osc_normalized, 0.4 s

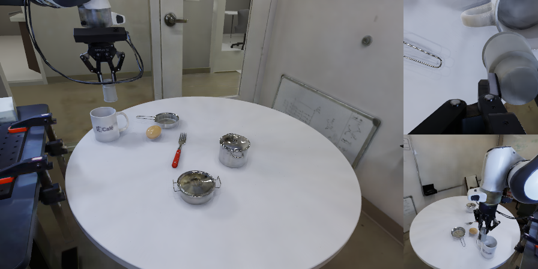R 378 232 191, 3 1 -100, -99 12 -2, 31. Camera 321 -595 464, 39 76 -52, 90 -42 5

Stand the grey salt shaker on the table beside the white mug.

[0.219, 0.277, -0.033, -0.001, 0.004, -0.003, 1.00]
